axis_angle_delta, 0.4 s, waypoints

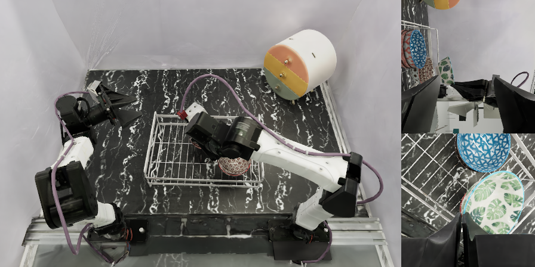R 198 -14 242, 57 25 -78, 64 -74 22, 3. L 326 230 281, 54 -84 0, 2 1 100, 71. Camera -194 8 960, 52 2 -85, 0 -100 -2

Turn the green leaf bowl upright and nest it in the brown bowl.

right position: -0.2 -2.6 -2.8; rotation: -0.97 -0.17 -0.18 15.3; gripper: 0.0
left position: 0.0 0.0 0.0; rotation: 0.31 -0.95 0.00 0.1; gripper: 7.1
